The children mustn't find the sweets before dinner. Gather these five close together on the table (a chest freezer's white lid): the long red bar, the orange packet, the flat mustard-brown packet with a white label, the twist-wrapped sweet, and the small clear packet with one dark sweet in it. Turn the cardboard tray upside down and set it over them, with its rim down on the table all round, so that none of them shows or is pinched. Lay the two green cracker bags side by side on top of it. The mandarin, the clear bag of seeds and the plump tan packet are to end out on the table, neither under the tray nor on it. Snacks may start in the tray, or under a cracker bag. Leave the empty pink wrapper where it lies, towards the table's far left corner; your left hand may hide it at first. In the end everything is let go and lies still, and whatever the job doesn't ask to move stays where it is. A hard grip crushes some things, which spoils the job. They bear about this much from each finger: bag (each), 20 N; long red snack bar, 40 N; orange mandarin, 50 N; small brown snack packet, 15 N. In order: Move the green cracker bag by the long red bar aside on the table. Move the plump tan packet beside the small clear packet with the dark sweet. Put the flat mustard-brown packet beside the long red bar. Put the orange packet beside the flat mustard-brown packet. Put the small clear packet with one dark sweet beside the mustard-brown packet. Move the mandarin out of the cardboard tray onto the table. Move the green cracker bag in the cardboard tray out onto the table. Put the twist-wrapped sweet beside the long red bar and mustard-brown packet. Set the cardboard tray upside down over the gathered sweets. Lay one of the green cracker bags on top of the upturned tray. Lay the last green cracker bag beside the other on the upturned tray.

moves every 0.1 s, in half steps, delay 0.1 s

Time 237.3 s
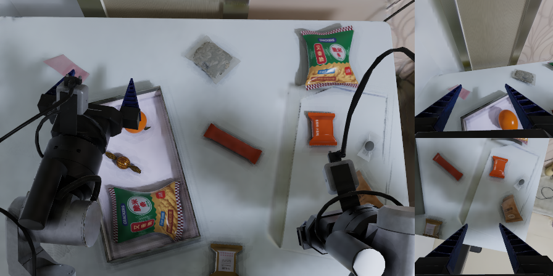C574 R553711276493594534598500521075e619645243 L455704339514528595599502485104e445700209

R451496482494506500500e450486552
R453498482494506500500e450472550
R445500479494508498500
R431500473492508498500
R455500482496506498500e442480537
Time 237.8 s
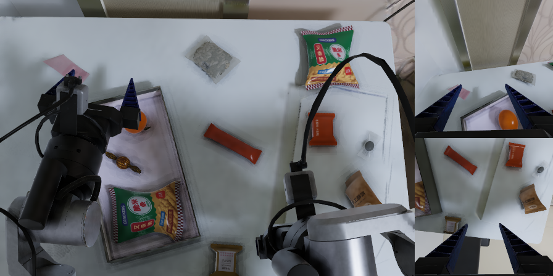C574 R537711269496596528599501512075e603647258 L455704339514528595599502485104e445700209

R453500484494508500500e444470533
R445502479492510498500
R433504475492510500500
R455504482494508500500e445476521
R465506484494508500500e457464518
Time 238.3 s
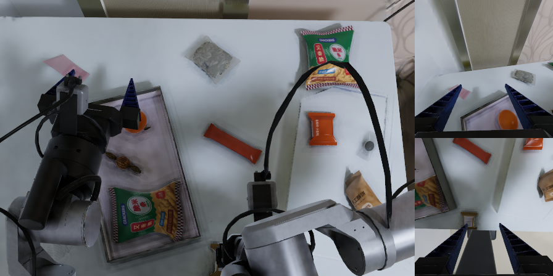C574 R522712262499598520600501503075e584645266 L455704339514528595599502485104e445700209

R468506491496508498500
R467508488496506500500
R472506491e470480509
R480504491498504500500e474472509
R484502495
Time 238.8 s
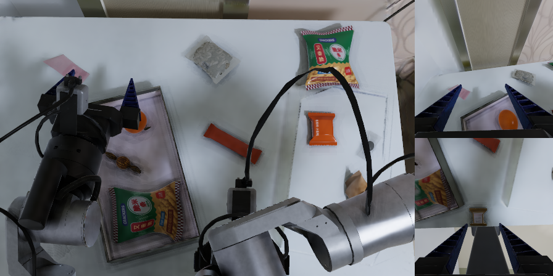C574 R514713259500599516600501497075e576640269 L455704339514528595599502485104e445700209

R484504495498502498500
R484504493496502500500
R486502493e484484503
R486502493498504500500e484480503
R490502498
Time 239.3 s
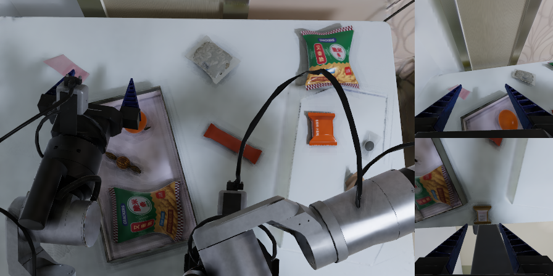C574 R511714258501599514600500494075e572638270 L455704339514528595599502485104e445700209

R496502500
hold
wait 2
R500528506
R499558512500496500500
R504552506
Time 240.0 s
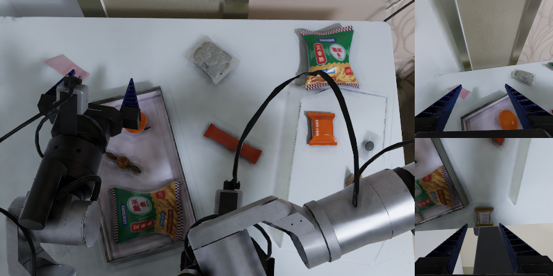C574 R510718259500599514600500494075e571638270 L455704339514528595599502485104e445700209

R504540500
R500542498
R500538496
R500526496
R500512498500500500495
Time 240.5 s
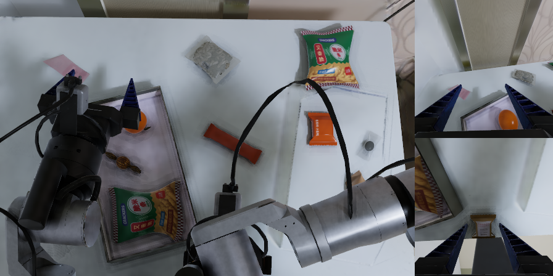C574 R510728259501599514600500495075e571644269 L455704339514528595599502485104e445700209

R500504498500500500495
R500500498500500500493
R500500498500500500493
R500500498500500500493
R500500500500500500493
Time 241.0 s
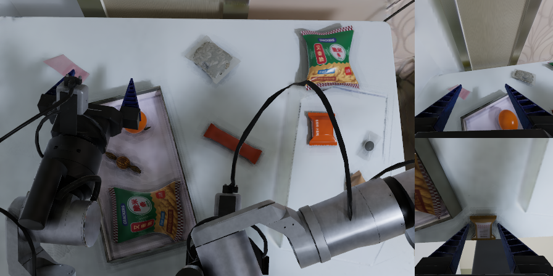C574 R510729259501599514600500495066e571645269 L455704339514528595599502485104e445700209

R500500500500500500493
R500500500500500500493
R500500500500500500493
R500500500500500500493
R500500500500500500493
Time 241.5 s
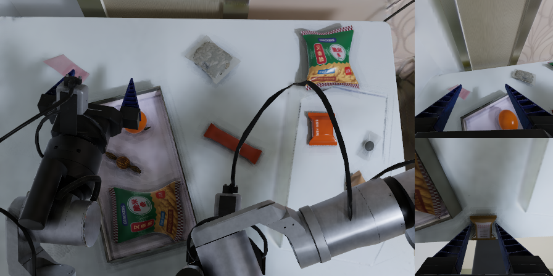C574 R510729259501599514600500495056e571645269 L455704339514528595599502485104e445700209

R500500500500500500493
R500500500500500500493
R500500500500500500493
R500500500500500500493
R500500500500500500493
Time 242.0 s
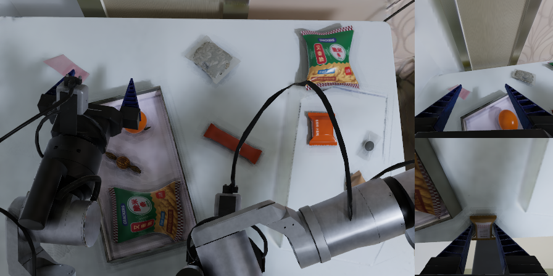C574 R510729259501599514600500495048e571645269 L455704339514528595599502485104e445700209

R500500500500500500495
R500500500500500500506
R500480500
R500460500
R498434504
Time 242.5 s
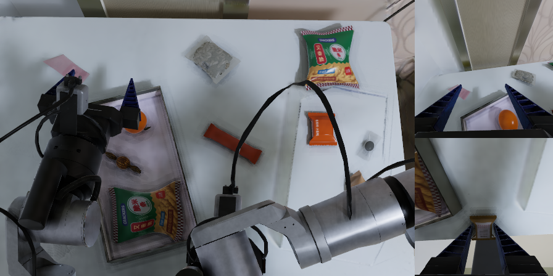C574 R510727259501599513600499495048e571643269 L455704339514528595599502485104e445700209

R498418504
R498446506
R498482506
hold
hold
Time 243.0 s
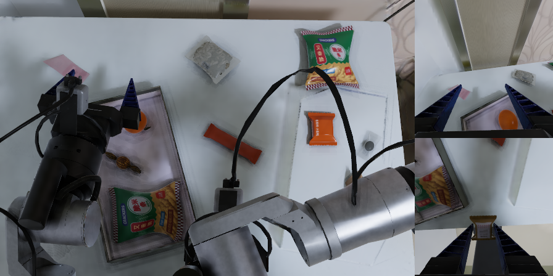C574 R510716259501599514600500495048e571637270 L455704339514528595599502485104e445700209

R509494530500516500500
R513488559500532500500
R510490549502524500500
R510498547500518500500
R513504561500520500500
R516508577500524500500
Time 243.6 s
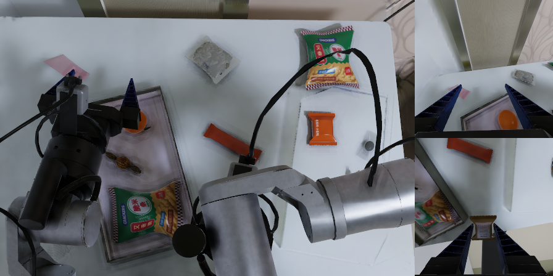C574 R513715270504599513597499477048e574636270 L455704339514528595599502485104e445700209

R510506549500514502500
R510510547500516502500
R511516559500520500500
R515520571500522500500
R510516545500514500500
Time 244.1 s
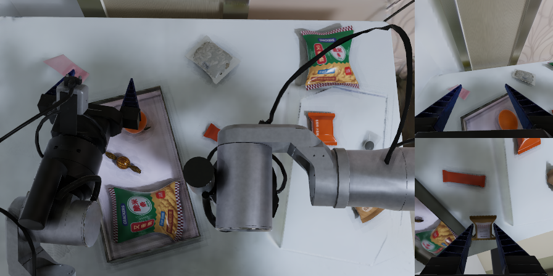C574 R516717285505599513592500462048e576637269 L455704339514528595599502485104e445700209

R508522532500512500500
R505528528500512500500
R507530528500514500500
R503524520500510500500
R503520516500508500500
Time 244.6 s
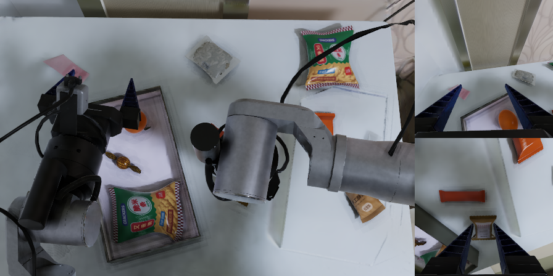C574 R518723294507599512587500451048e575640269 L455704339514528595599502485104e445700209

R503516514500506500500
R503512512500506500500
R500512506
R498514502
R500516500
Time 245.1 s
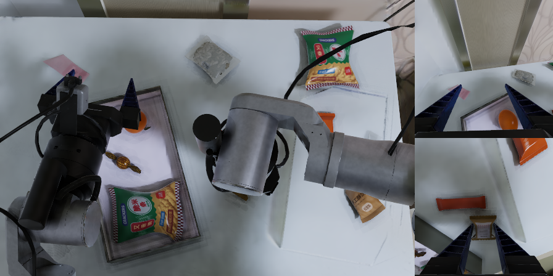C574 R519727296508599512585500448048e574642269 L455704339514528595599502485104e445700209

R500514500
R500510500500500500516
R498504500500500502516
R498502500500500502511
hold
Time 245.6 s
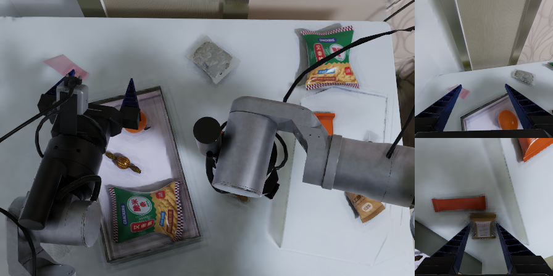C574 R518729296507599512585500447062e574643269 L455704339514528595599502485104e445700209

hold
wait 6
R500474500
R500448500
R523434517506490496509
R547436530512480493509
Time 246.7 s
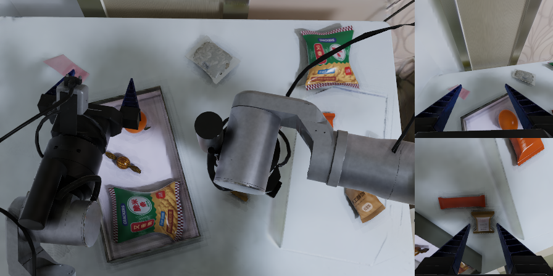C574 R519723297507599512586500449064e576640269 L455704339514528595599502485104e445700209

R560454535514478493506
R558470535514476493500
R553480530512480495500
R553486530512482495500
R559490533512480495500
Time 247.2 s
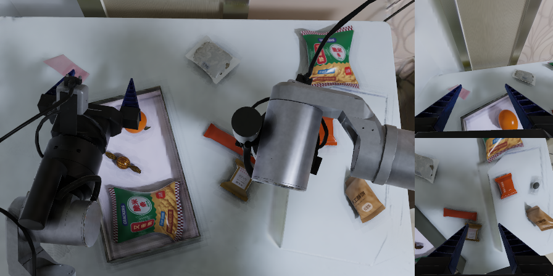C574 R533713305509596526594500466071e587633267 L455704339514528595599502485104e445700209

R563494531512480495500
R561496531514480497500
R555500529512480499500
R547502522510484498500
R533502516506490498500
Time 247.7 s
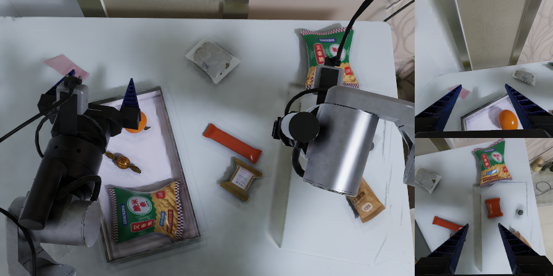C574 R547711313506592538599501483071e599630262 L455704339514528595599502485104e445700209

R526506511506490498500
R524508511506490498500
R522510507504492498500
R516508507504494500500
R514506507502496500500
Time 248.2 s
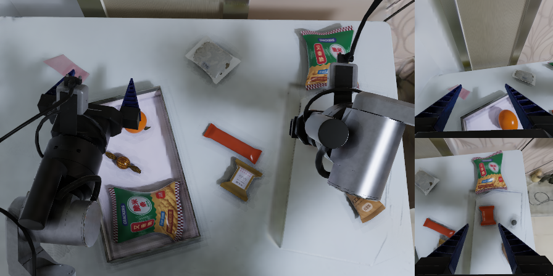C574 R553712317503590544600500492071e605630258 L455704339514528595599502485104e445700209

R514506505502496498500
R514506507504496498500
R516506505504494500500
R510504502
R506502500
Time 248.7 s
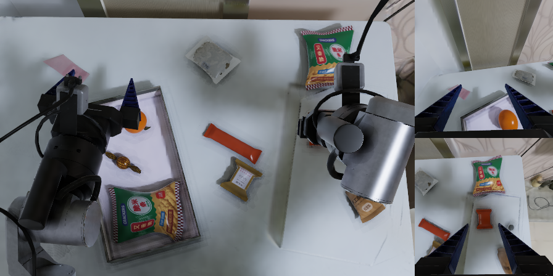C574 R557713319501588547600500497071e608630256 L455704339514528595599502485104e445700209

hold
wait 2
R500532504
R499560512498496500500
R500558506
R502544504
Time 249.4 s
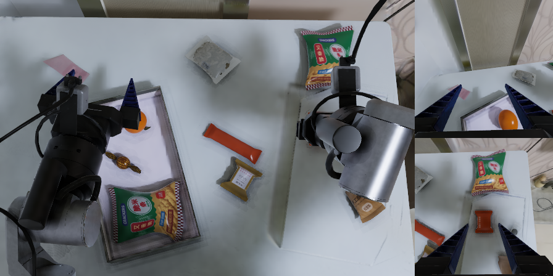C574 R557719321500588547600501499071e608633257 L455704339514528595599502485104e445700209

R500544500
R500540496
R500528498
R498512500500500500492
R498506500500500500492
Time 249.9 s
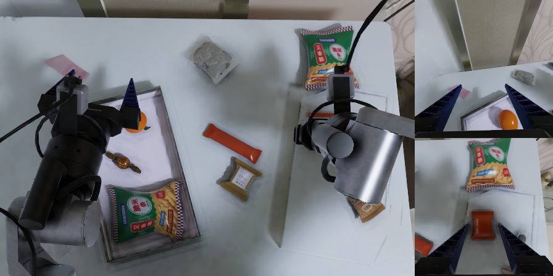C574 R557729321500588547600500499070e606638257 L455704339514528595599502485104e445700209

R498502500500500500484
R498502500500500500484
R498500500500500500484
R498500500500500500484
R498500500500500500484
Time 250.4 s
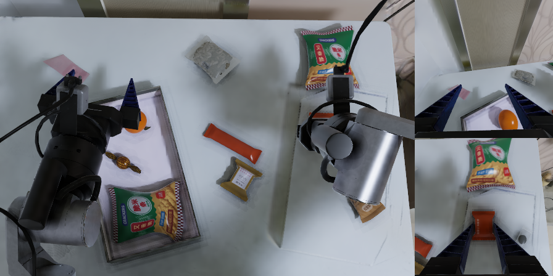C574 R557729321500588547600500500047e606638257 L455704339514528595599502485104e445700209

R500500500500500500484
R500500500500500500492
R500500500500500500492
R500480500500500500492
R500460500
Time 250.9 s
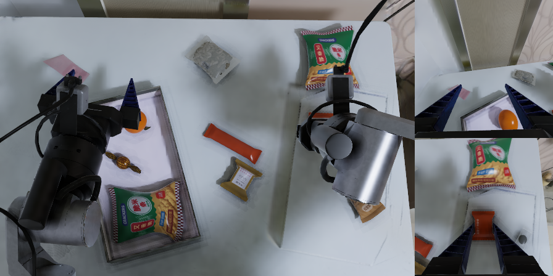C574 R557729321500588547600500500045e606638257 L455704339514528595599502485104e445700209

R502432504
R500416504
R498442506
R498478506
hold
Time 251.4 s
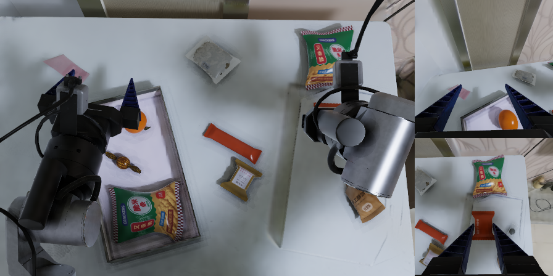C574 R557716321500588547600501499045e608631256 L455704339514528595599502485104e445700209

hold
R487484477500490500490
R474470455500482500490
R464464448502478500490
R462470446502480500490
R463476442500482500490
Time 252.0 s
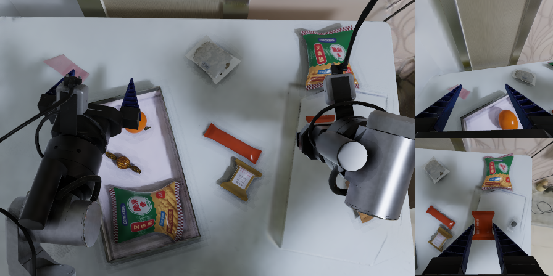C574 R553712314495588546600500509045e610628255 L455704339514528595599502485104e445700209

R461476442500484500490
R474482461502490500490
R472492461502490500490
R468498448500488500490
R457500436500482500490
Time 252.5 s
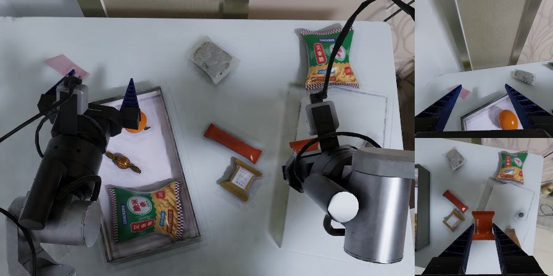C574 R545708301490588546598500521045e611626254 L455704339514528595599502485104e445700209

R472500459500488500490
R474516461500488500490
R472532457502486500490
R467546442498482500490
R482530463498490500490
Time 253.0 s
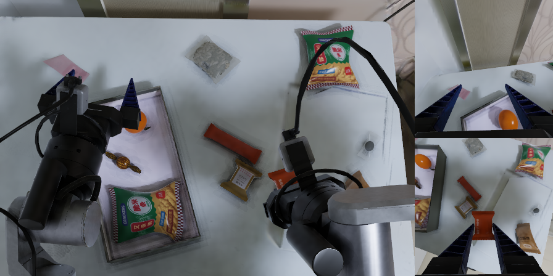C574 R536711289484588545594500533045e608629256 L455704339514528595599502485104e445700209

R491534480498494500490
R494542490
R495546488498496500490
R496536492
R496528494
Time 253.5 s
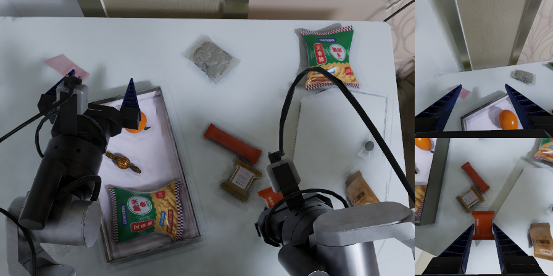C574 R533721283482588543592500539045e606636258 L455704339514528595599502485104e445700209

R496524494
R498520496500498500490
R498514496
R498512498
R498512500
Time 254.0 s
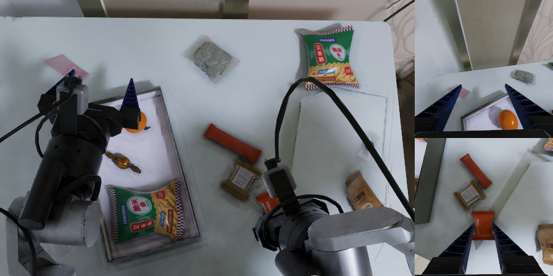C574 R532726282481588543592500540045e605640258 L455704339514528595599502485104e445700209

R500516500
R500514500e502518494
R500508498500500500516
R498502500500500500516
R498498502500500500512
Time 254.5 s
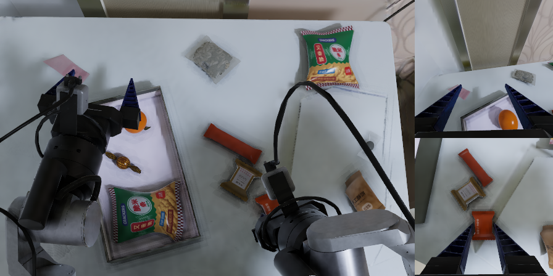C574 R533729282481588543591500540053e605642257 L455704339514528595599502485104e445700209

hold
hold
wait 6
R500474500
R500448500
R517440515500512500492
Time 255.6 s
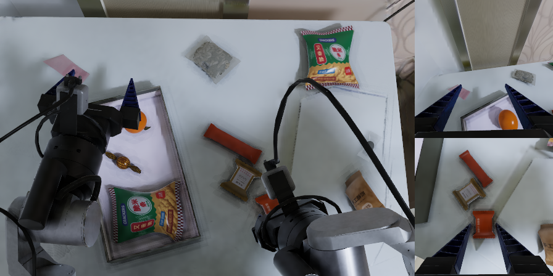C574 R533726282482589542592500540059e606641257 L455704339514528595599502485104e445700209

R537446526498526500492
R549460532496534500492
R548472534496536500500
R556480539496538498500
R560482541494538500500
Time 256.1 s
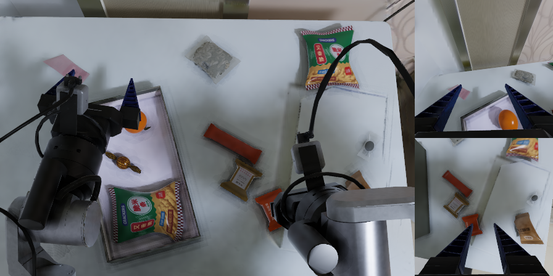C574 R541716287491590542598500519050e608633256 L455704339514528595599502485104e445700209

R537488528498524500500
R537492528498522500500
R551492530494530500500
R543492530498524500500
R541494530498524502500
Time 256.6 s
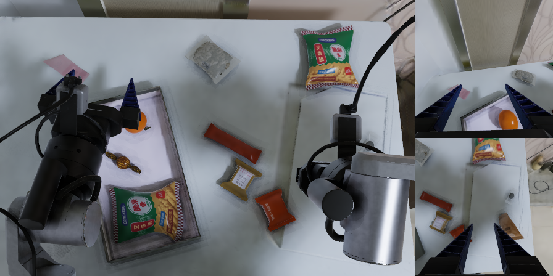C574 R554713295503592539600500493050e611629254 L455704339514528595599502485104e445700209

R553496532496532502500
R545496528498524500500
R543500524496524502500
R549502528494530502500
R541500526498524500500
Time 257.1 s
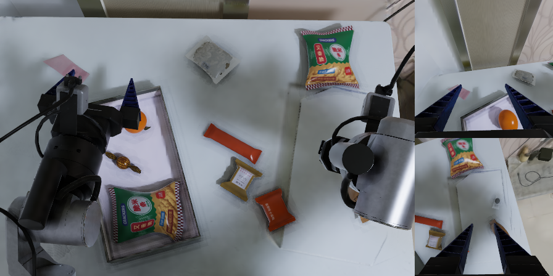C574 R565712303511593534595500469050e613628252 L455704339514528595599502485104e445700209

R531502519498522502500
R529504517496524502500
R533504520496524502500
R518504511498514502500
R514504509498512502500
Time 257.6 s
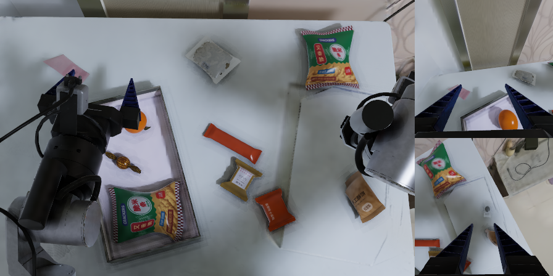C574 R573712308516594529587500452050e613628252 L455704339514528595599502485104e445700209

R514508507498512502500
R516508507498510500500
R512508505498508500500
R512508505498508500500
R514508505498510502500
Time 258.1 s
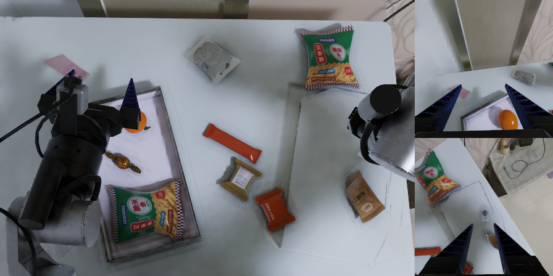C574 R576713310518595526583500444050e612629253 L455704339514528595599502485104e445700209

R514508505498510502500
R508506504
hold
R496502498
hold
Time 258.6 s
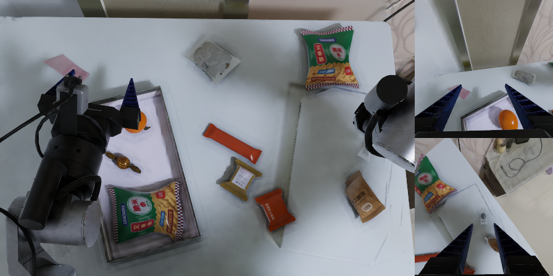C574 R579714311519595525580500440050e612629253 L455704339514528595599502485104e445700209

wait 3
R502530504500490500500
R504560510500478500500
R508556504498484498500
R506544500
R504542502
R504538498
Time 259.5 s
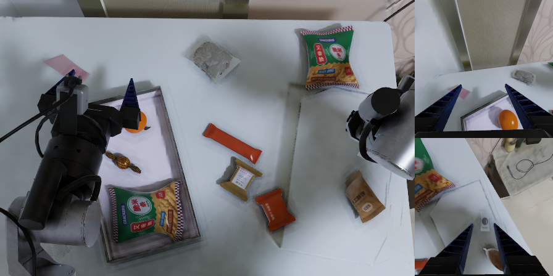C574 R578725313516595527586500449050e612634253 L455704339514528595599502485104e445700209

R504526498
R502512500500500500492
R504506498500500500492
R504500500500500500484
R504500500500500500484
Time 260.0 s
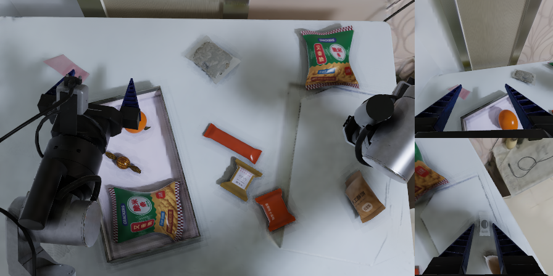C574 R578729312515595526586500449041e611637254 L455704339514528595599502485104e445700209

R504500500500500498484
R504500502500500498484
R504500500500500500484
R500498500500500500487
R500500500500500500488
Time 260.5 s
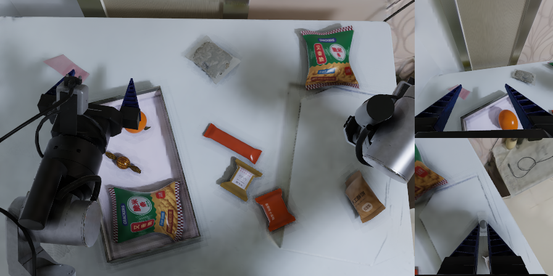C574 R579729312516595526586500449018e611637253 L455704339514528595599502485104e445700209

R500500500500500500493
R500500500500500500493
R500480500500500500492
R500460500
R500432504
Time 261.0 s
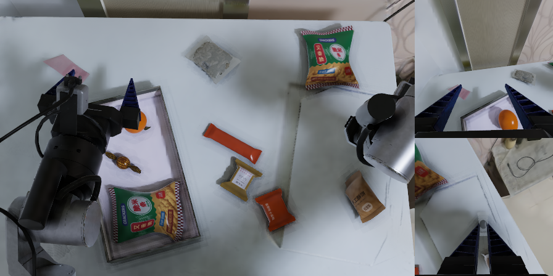C574 R579727312516595526586500449018e611636253 L455704339514528595599502485104e445700209

R500418504
R500446506
R500482504
hold
hold
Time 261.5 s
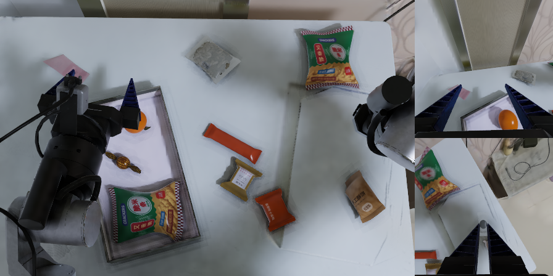C574 R579716313516595527586500449018e613630252 L455704339514528595599502485104e445700209

R483490487500484500490
R465482476500468500490
R447478470502466500490
R439476469502470500490
R443480471500476500490
R443482469500478502490
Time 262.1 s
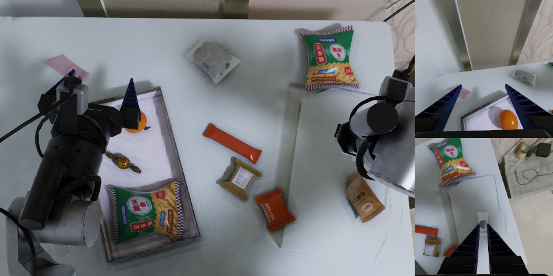C574 R569712306510595529596499471018e613628252 L455704339514528595599502485104e445700209

R438484465500478502490
R434484463500476500490
R457490478502484500490
R459492478502486500490
R447492472500484500490
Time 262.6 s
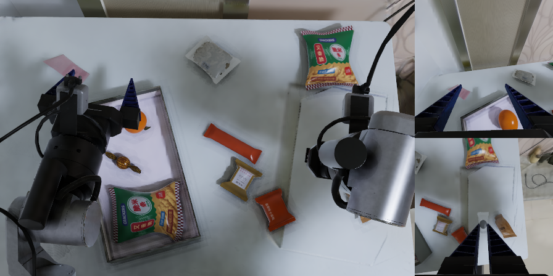C574 R556709298504595531599500487018e610627254 L455704339514528595599502485104e445700209

R432490463500478502490
R459492478500486502490
R459496478500486500490
R447500470502482500490
R432500461502478500490
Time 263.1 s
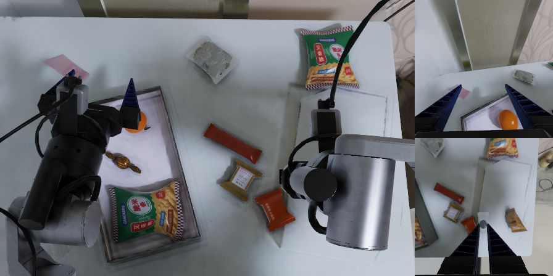C574 R544707291500595531600500502018e605628258 L455704339514528595599502485104e445700209

R461500476500488500490
R461506478500486500490
R449512470500480500490
R434516459500476500490
R461508478500486500490
